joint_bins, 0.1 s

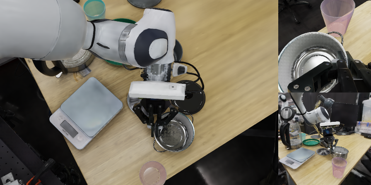R joints -8 42 -9 -98 -36 106 -31, 481 -297 71, -56 -52 -65, -61 79 -11, 9. Camera 339 -367 861, 24 22 -94, 68 -73 0

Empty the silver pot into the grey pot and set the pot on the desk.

128 129 128 129 128 128 127 0
